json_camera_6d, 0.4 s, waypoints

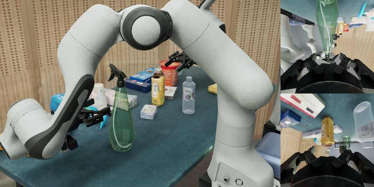R 149 -124 1548, -77 59 -24, 51 34 -79, 85. L -135 40 1091, 74 -36 57, -67 -28 68, 85. Camera 654, 0 -92 -38
{"right": {"position": [0.149, -0.124, 1.548], "rotation": [0.387, 0.733, 0.559, 0.508, 0.336, -0.793], "gripper": 0.085}, "left": {"position": [-0.135, 0.040, 1.091], "rotation": [0.080, 0.890, 0.448, -0.671, -0.285, 0.685], "gripper": 0.085}}

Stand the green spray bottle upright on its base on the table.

{"done": true}
